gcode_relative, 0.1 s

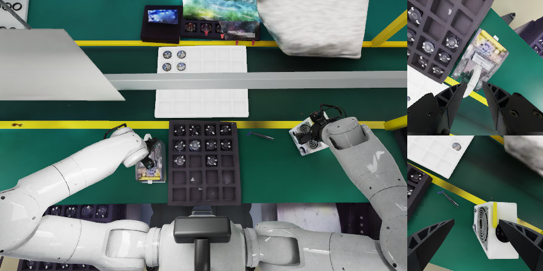R 378 -427 239, 34 -2 -94, 42 -89 17, 89. L 296 235 204, 9 8 -99, -60 80 1, 40. Camera 154 -1 1113, 23 0 -97, 0 -100 0

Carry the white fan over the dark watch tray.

T1 G91 G1 X1.3 Y-3.9 Z-0.3 A0.4 B-0.5 C-0.1 S89.3
T2 G91 G1 X0.0 Y0.0 Z0.0 A-0.2 B0.3 C-2.4 S39.4
